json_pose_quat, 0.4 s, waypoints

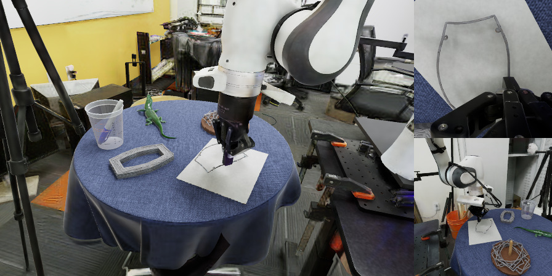R 440 96 48, 2 0 -100, -66 75 -1, 2. Camera 413 556 378, 15 -84 -52, -98 -21 6
{"arm": {"position": [0.440, 0.096, 0.048], "rotation": [0.009, -0.354, 0.935, -0.001], "gripper": 0.002}}

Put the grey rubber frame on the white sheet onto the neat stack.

{"arm": {"position": [0.592, 0.130, 0.078], "rotation": [0.002, -0.339, 0.941, 0.002], "gripper": 0.000}}
